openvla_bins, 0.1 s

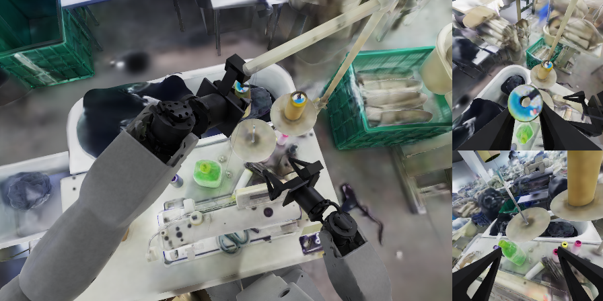R 144 46 716, -53 -65 54, 84 -35 41, 89. L 32 -111 564, 56 -36 74, 71 68 -21, 34. Camera 1041, 0 -26 -97

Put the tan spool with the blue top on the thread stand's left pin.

128 128 128 128 128 128 253 131 131 128 128 128 128 77
